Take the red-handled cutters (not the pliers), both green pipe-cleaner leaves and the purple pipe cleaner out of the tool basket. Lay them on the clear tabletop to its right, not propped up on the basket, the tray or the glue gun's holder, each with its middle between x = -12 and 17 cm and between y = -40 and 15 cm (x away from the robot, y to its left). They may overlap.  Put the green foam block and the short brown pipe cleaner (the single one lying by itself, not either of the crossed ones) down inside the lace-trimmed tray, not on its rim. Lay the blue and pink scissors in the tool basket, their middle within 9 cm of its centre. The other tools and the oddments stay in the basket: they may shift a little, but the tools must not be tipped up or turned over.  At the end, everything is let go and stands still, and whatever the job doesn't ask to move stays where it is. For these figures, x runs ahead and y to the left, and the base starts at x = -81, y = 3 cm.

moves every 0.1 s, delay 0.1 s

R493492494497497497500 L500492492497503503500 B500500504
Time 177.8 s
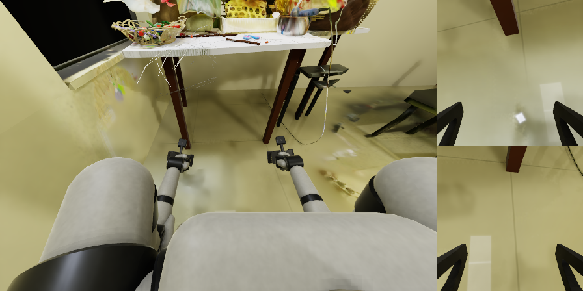C547 R581657381514565575598481498089e570604263 L441660380486568572597523497089e449604263

R490486485493495494500 L500485485494506505500
R479473476490489490491 L500472472489512508500
R478468467486486487491 L499465462485515511500
R474463464485484486487 L497460458484518513500
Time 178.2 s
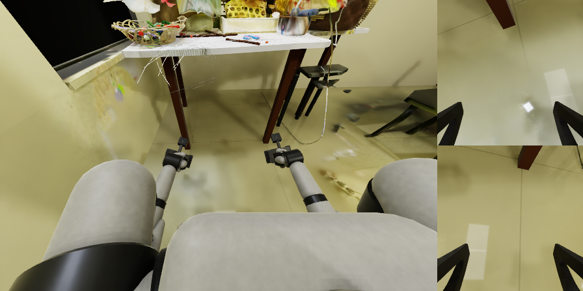C547 R570647373510574567595473515080e575602262 L441649370487576564592533480089e438599259

R475461464485483486492e531481506 L498459456484519512500
R474455468487482487488 L496459456484520511500
R475455469487482488492 L496457457484521511500
R475455469486481489488 L495456457484521510500
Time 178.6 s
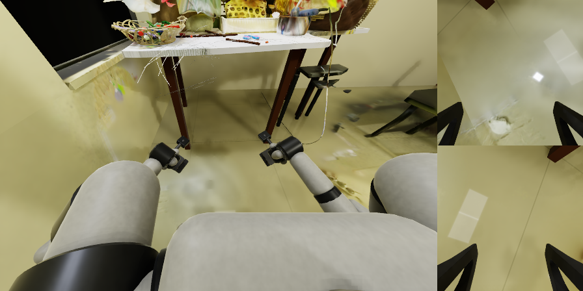C547 R556631357507586551582465546063e587591266 L441632351492587549576537447089e417580255

R474454470487481490493 L495456457484521509500
R476450467486476489489e530407538 L493456457485521509500
R489459480492487491492e514430522 L491467477493513507500e483393511
R494456489495491491500 L485457480494512508500e496400504
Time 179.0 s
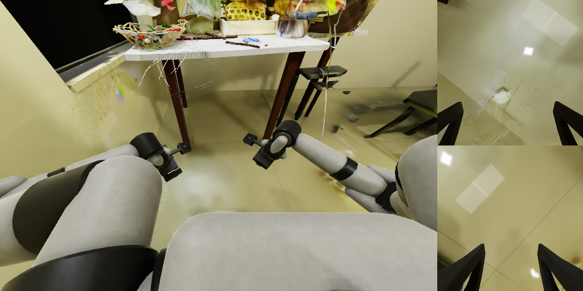C546 R546618344501593537562470572048e599569277 L446622334496595531553529420089e407545257

R482460474489486492492 L493451471490519505500
R470449466487480493493 L492441463488522505500
R474440478491481494489 L490433473492523505500
R472443477491480496492 L494437471491523503500
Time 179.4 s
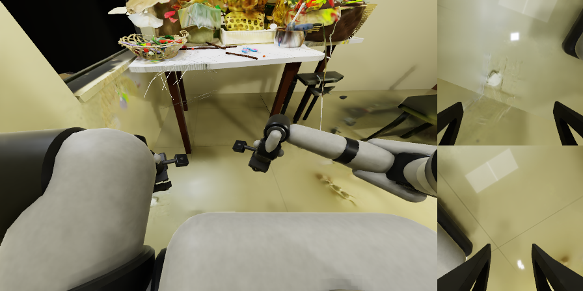C546 R535615333501598519537481591037e598553290 L445617318499599513527512404089e410521252

R472453477491481498490 L493446475493520503500
R475460481493483499494e483434510 L493454478494517502500
R482471486495487499494e485443503 L495467482495513501500
R488475494499491499500 L496476487497509500500
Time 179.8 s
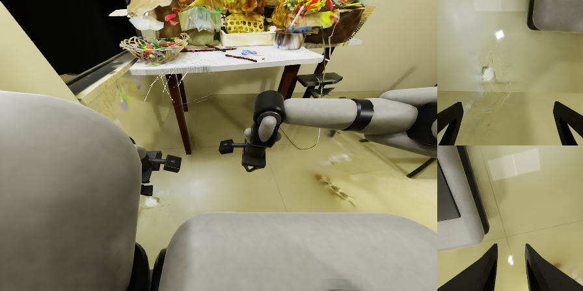C546 R528607323500600504514496599026e596537297 L447607309500600501500501400089e419510241

R496486501501496499500 L497487495499504500500
R501497501e498488498 L497495499
R502500502e499493498 L497498501
R502497504 L498499501
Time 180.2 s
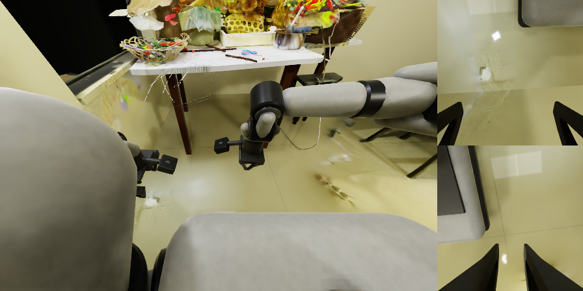C546 R526605322500600504509496599024e594529297 L447604308501600500497500400089e421507236

R502498504 L498499501
R502498504 L499499501
R502498504 L499499500
R501499502
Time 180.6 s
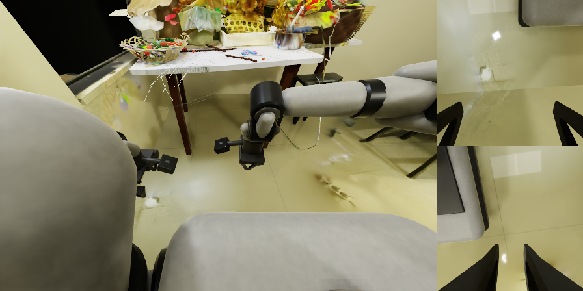C546 R526604323500600504510496599024e593529297 L447604308500600500496500400089e421507236

R501499501
hold
R500492500e501492499 L500492500e500492500
R500485500e501485499 L500485500e500485500
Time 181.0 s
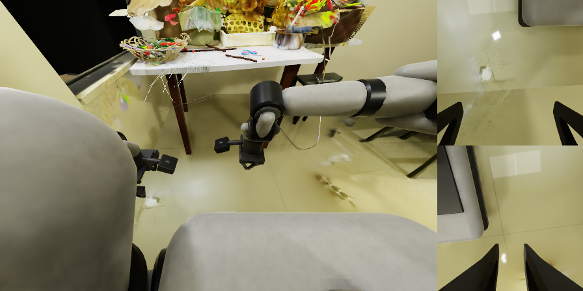C546 R526604323500600505510495599024e593527297 L447604308500600500496500400089e421506236

R500480500e501480499 L500480500e500480500
R500479500e501478499 L500478500e500479500
R500478500e501478499 L500478500e500479500
R500478500e501478499 L500479500e500479501
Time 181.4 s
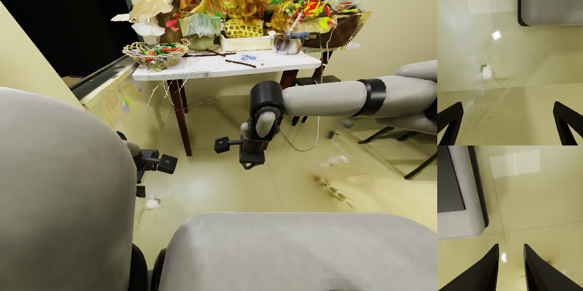C546 R524597321500600505509495599024e591521295 L445597304500600500498500400089e420500231

R500478499e501478499 L500479500e500478501
R500478499e501478499 L500478500e500478501
R500478499e501478499 L500478501e500478500
R500479499e501478499 L500478501e500479500
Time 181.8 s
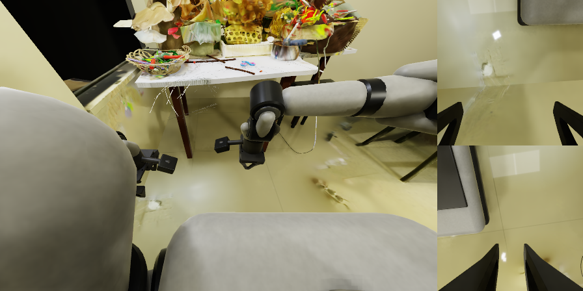C545 R525593323500600505509495599024e592517297 L446593306500600500498500400089e421496233

R500479499e501478500 L500478500e500479500
R500479499e501478500 L500479500e500478500
R500479499e501478500 L500478501e500478501
R499479499e501479500 L500478501e500479501
